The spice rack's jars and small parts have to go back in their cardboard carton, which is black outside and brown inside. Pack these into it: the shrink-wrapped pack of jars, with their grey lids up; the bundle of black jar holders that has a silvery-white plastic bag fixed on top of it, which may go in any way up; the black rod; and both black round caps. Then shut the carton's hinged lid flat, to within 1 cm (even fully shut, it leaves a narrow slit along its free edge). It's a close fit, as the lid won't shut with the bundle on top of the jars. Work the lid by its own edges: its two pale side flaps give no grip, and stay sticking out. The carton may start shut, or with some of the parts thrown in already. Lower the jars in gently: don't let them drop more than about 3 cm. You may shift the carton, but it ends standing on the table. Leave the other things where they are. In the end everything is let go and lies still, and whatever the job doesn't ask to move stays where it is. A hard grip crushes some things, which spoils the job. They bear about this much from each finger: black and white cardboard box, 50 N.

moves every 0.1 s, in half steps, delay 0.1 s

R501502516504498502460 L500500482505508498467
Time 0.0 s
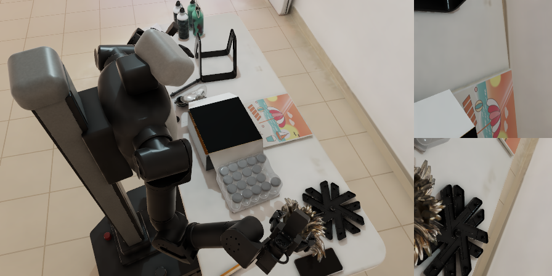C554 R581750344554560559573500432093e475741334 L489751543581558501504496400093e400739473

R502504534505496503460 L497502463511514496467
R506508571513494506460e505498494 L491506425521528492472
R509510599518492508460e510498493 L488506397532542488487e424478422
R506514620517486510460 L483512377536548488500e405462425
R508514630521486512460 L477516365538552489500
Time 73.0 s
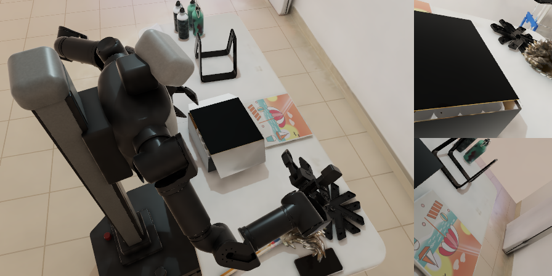C554 R586749413497528596582555487070e513721318 L487760473574553459435571474080e362689496

hold
hold
hold
hold
hold
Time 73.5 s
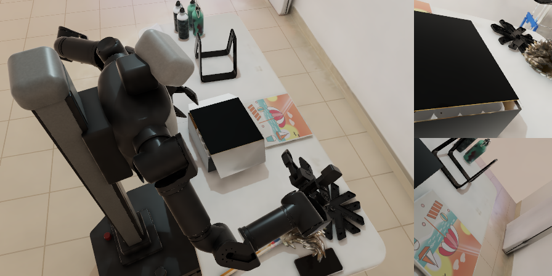C554 R586748413497527596582555487070e513721318 L487760473574553459435571474080e362689496

hold
hold
hold
hold
hold
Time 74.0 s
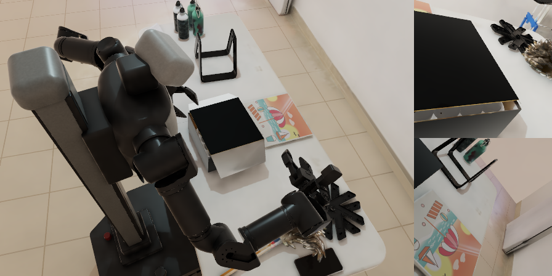C554 R586748413497527596582555487070e513721318 L487760473574553459435571474080e362689496

done
